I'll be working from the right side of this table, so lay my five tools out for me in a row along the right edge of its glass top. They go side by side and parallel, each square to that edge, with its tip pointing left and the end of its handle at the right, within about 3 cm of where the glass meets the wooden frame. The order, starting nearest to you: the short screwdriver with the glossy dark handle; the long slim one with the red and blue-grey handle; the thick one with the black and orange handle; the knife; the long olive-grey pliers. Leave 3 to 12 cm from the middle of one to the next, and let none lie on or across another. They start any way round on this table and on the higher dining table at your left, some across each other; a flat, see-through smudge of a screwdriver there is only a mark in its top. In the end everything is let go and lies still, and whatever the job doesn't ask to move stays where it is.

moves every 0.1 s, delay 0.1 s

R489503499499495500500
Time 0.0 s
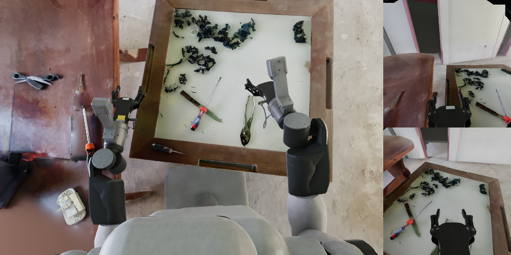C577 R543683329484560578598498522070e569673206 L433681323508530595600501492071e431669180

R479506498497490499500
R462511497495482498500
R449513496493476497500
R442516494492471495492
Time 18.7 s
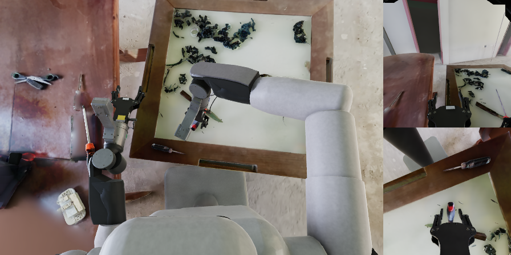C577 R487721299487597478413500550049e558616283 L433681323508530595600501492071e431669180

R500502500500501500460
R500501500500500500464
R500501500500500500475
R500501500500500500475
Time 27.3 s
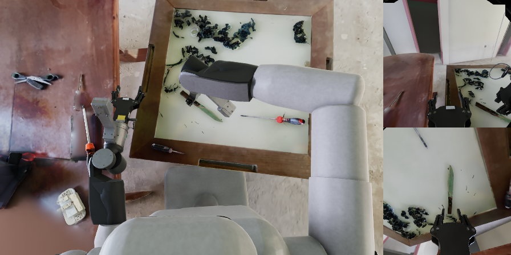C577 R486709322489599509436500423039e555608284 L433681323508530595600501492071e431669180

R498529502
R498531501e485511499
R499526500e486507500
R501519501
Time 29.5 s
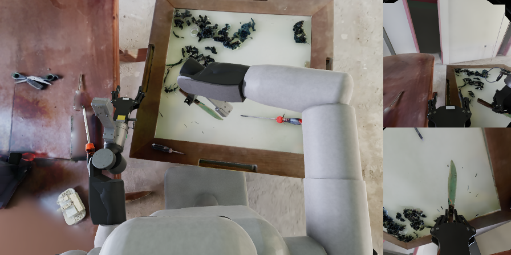C577 R485712322489599508437499423018e552606284 L433681323508530595600501492071e431669180

R501498502
R500498502
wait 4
R509500501500507500490
R518500501500513500490
R532500502500523500490
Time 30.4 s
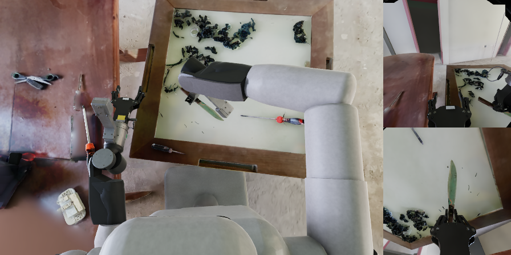C577 R489711323490599510429500429018e556605284 L433681323508530595600501492071e431669180

R542500503500532500490
R550500504500537500490
R553500503500539500490
R555501502499539500490
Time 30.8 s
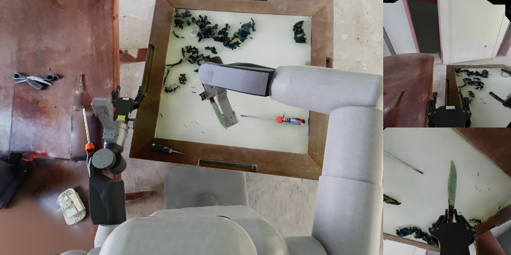C577 R511711325497599514402500482018e571605281 L433681323508530595600501492071e431669180

R554501502499539500490
R554500503500540500490
R553501502500540501490
R554502502500539501490
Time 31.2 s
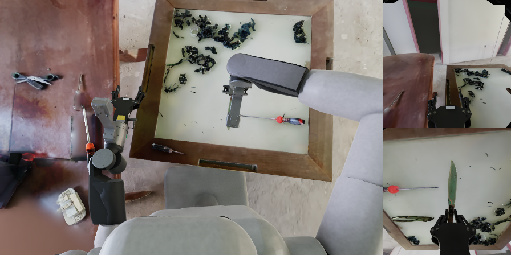C577 R533711326505599513409499541018e584605275 L433681323508530595600501492071e431669180

R555502502500540500490
R554501501499540500490
R553501502499540500490
R554501503500539500490
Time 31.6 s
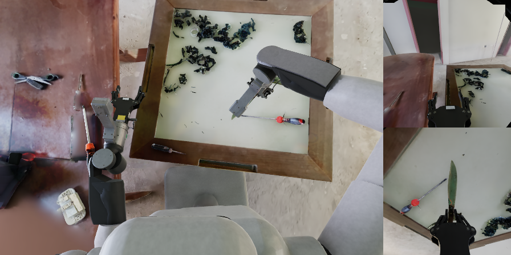C577 R552711327511599509441499581018e593607270 L433681323508530595600501492071e431669180

R553502502500538500490
R549502502499536500490
R544501502499533500490
R536504501500527499490
